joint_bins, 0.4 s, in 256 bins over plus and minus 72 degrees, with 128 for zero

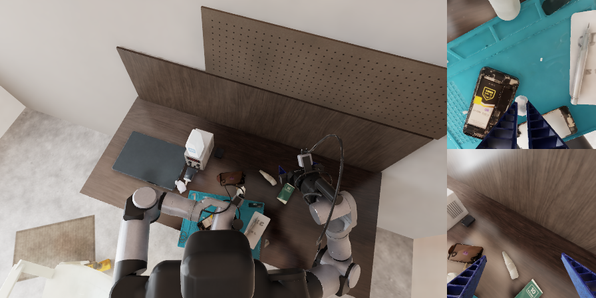R joints -17 -47 -28 -132 -59 90 -82, 441 -327 257, 79 19 -58, 25 -97 2, 103. L joints -85 23 -76 -111 65 86 17, 255 -67 54, 17 -12 -98, -58 -82 0, 13. Camera 67 -30 1216, 42 -2 -91, -3 -100 1

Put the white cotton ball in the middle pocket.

128 128 128 128 128 128 128 255 143 164 130 101 123 125 129 27
